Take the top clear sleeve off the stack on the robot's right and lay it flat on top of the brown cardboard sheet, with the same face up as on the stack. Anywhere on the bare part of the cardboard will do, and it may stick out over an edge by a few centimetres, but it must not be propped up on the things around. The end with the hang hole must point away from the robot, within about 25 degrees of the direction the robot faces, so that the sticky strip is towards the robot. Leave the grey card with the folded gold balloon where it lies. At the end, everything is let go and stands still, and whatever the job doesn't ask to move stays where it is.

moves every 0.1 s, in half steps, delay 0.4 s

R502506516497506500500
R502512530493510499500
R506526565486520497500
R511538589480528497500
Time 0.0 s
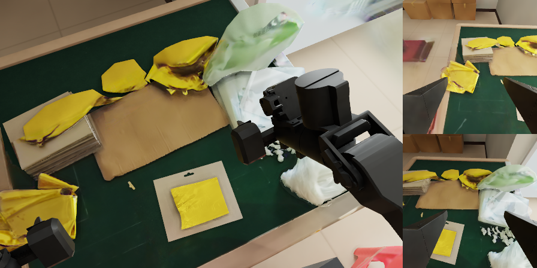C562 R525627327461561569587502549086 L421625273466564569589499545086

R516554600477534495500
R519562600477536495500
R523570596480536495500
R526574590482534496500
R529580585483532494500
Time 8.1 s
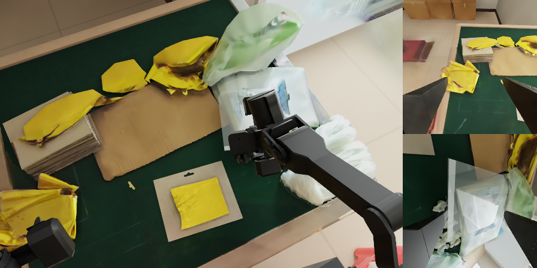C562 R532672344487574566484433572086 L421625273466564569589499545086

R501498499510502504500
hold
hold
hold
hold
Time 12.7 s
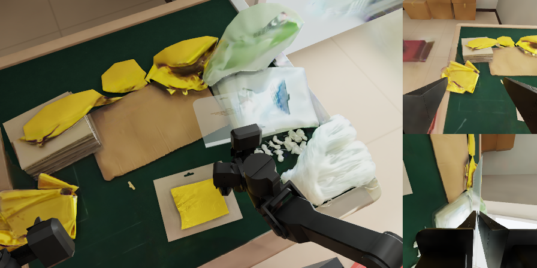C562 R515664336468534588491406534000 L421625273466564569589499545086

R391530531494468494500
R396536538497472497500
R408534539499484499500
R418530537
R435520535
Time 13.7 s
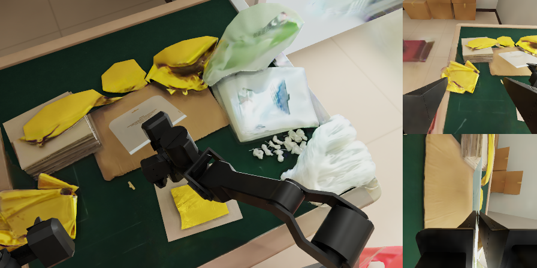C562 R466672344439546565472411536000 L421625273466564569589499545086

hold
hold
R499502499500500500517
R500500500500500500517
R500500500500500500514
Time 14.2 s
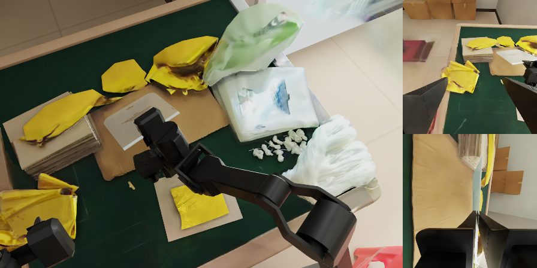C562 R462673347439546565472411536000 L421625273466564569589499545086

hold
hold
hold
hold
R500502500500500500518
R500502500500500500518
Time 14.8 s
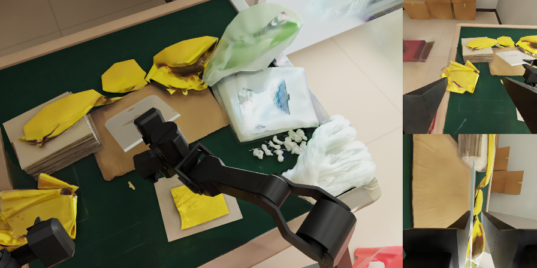C562 R462673347439546565472411536016 L421625273466564569589499545086

R500506500499500499524
R500508500497500497515
R499512501494500497525
R497514503493500496514
R497518503491500494524
R497520503490500493515
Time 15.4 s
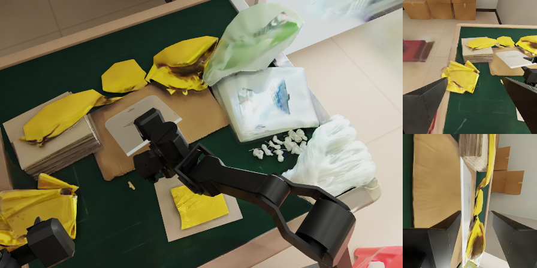C562 R462674347439546564471411537049 L421625273466564569589499545086

R497522503490500493508
R494520503490500493500
R497516503493500493500
R499512504494500494500
R506506494
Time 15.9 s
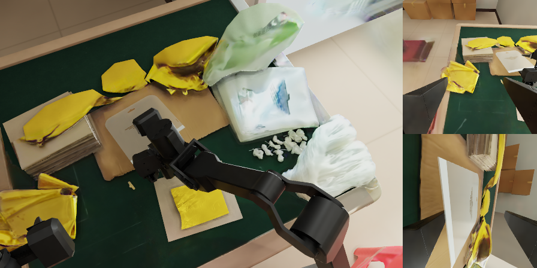C562 R462679348442555561467416544086 L421625273466564569589499545086

R513502487
R521502476
R522500472
R529490467
R532478464
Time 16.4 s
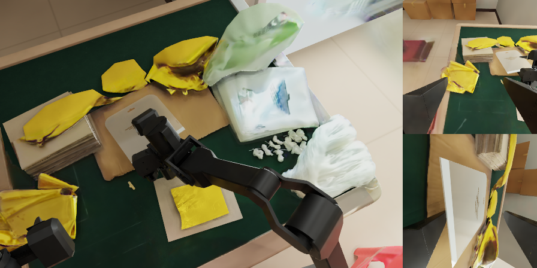C562 R462682347445559558464420547086 L421625273466564569589499545086

R532456464
R531442463
R528428469
R524422473
R515440481
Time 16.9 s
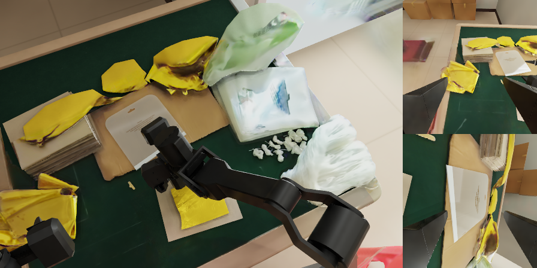C562 R469678340444559558464419547086 L421625273466564569589499545086

R510458490
R504480496
R501490499
hold
hold
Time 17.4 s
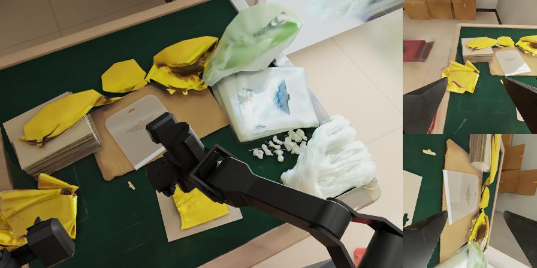C562 R475662333444559558464419547086 L421625273466564569589499545086

hold
hold
hold
hold
hold
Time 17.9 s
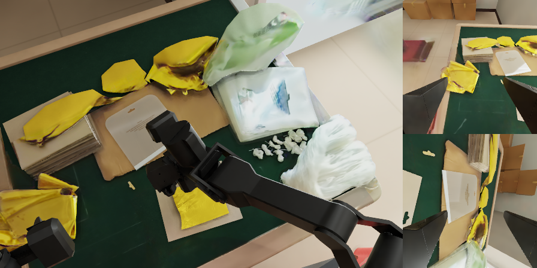C562 R475661333444559558464419547086 L421625273466564569589499545086

hold
hold
hold
hold
hold
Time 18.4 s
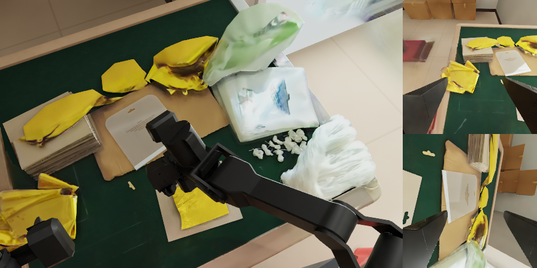C562 R475661333444559558464419547086 L421625273466564569589499545086

hold
hold
hold
hold
hold
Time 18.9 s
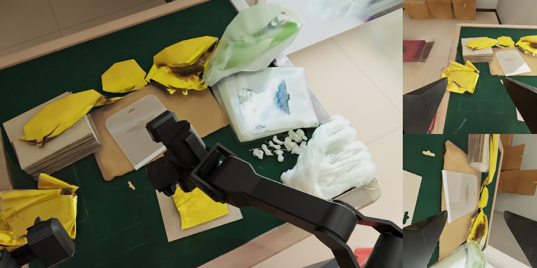C562 R475661333444559558464419547086 L421625273466564569589499545086

done
